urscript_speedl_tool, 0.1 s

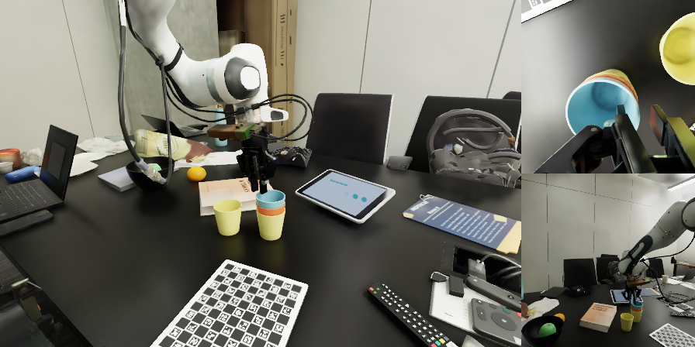R -6 294 655, 8 99 -12, -70 14 70, 30. Camera 427, 0 36 93, 100 1 0

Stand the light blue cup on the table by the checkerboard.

speedl(in_tool([-0.001, 0.000, 0.004, 0.00, 0.00, 0.00]), a=5)
rq_move(168)
